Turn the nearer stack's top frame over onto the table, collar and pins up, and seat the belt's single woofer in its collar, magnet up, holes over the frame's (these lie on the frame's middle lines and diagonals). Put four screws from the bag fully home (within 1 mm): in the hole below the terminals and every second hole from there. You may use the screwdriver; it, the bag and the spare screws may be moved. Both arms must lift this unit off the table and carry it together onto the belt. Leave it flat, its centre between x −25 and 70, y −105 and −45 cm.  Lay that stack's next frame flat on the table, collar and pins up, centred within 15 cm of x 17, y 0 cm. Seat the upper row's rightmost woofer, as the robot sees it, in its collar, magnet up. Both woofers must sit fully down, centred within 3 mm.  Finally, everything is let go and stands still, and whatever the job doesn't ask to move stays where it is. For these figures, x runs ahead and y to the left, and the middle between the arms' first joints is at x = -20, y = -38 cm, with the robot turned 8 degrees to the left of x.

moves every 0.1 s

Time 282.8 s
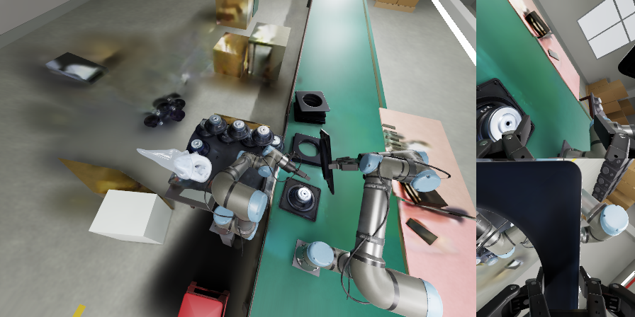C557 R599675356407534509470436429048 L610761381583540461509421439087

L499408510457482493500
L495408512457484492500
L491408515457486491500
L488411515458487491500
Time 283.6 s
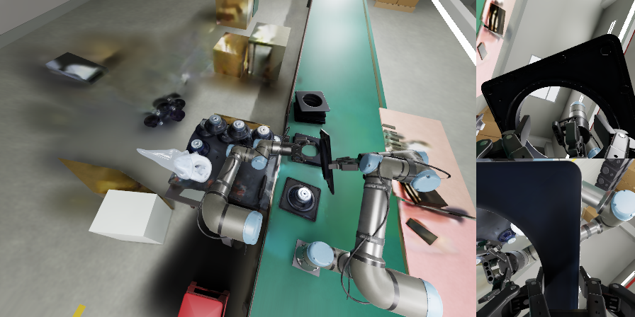C557 R599675356407534509470436430048 L602696391596482479493410543087

L480443514472496491500
L482452512477497492500
L485463509482498492500
L488473508487499494500
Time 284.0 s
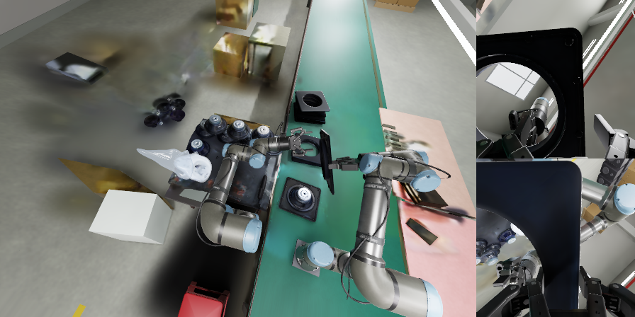C557 R599675356407534509470436430048 L597681395594469489483426565087

L492484505492500496500
L496492503496500499500
L499497501
hold
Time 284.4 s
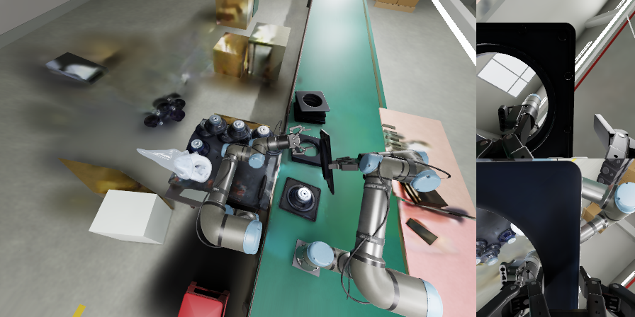C557 R599675356407534509470436430048 L595677396593465491481431570087

hold
hold
L503498501
L512495502
L524491501
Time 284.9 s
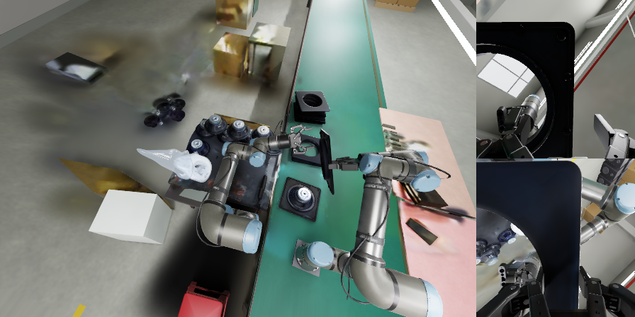C557 R599675356407534509470436430048 L597676396593466491481431570087

L532489500501500500500
L532490498
L524494498501500501500
L512498498
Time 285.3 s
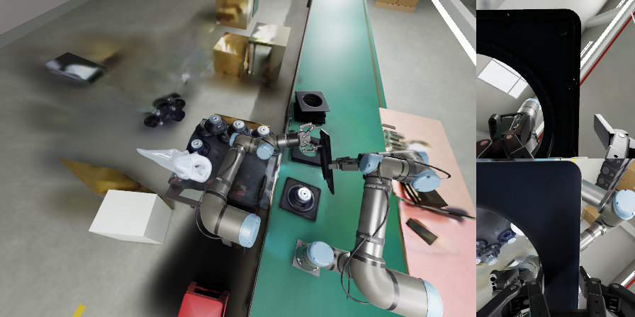C557 R599675356407534509470436430048 L607673396594466491481430569087

L503500500
hold
hold
hold
